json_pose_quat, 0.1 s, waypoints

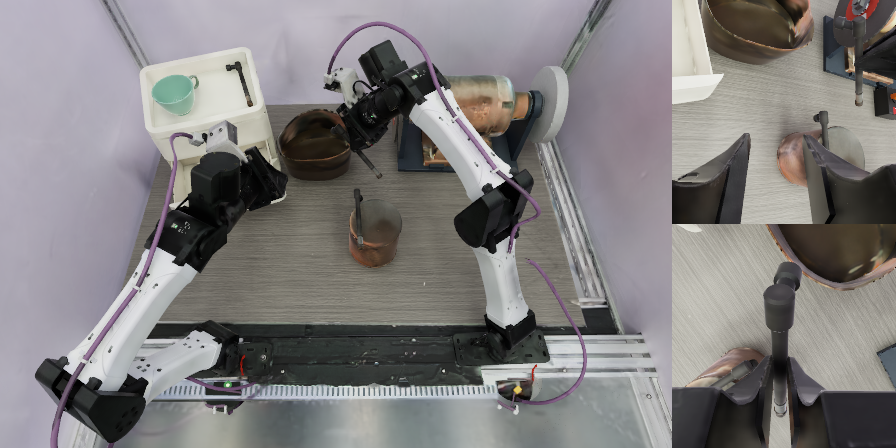R 407 -8 235, 30 54 -79, 81 -57 -9, 11. L 286 161 286, 88 -26 -41, -3 -88 48, 37. Camera -175 30 909, 49 2 -87, -4 -100 -4
{"right": {"position": [0.407, -0.008, 0.235], "rotation": [0.186, -0.845, -0.423, -0.269], "gripper": 0.011}, "left": {"position": [0.286, 0.161, 0.286], "rotation": [0.221, 0.831, 0.112, 0.498], "gripper": 0.037}}

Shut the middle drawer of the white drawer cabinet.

{"right": {"position": [0.420, -0.020, 0.253], "rotation": [0.106, -0.824, -0.459, -0.315], "gripper": 0.000}, "left": {"position": [0.289, 0.201, 0.232], "rotation": [0.115, 0.869, 0.107, 0.470], "gripper": 0.038}}
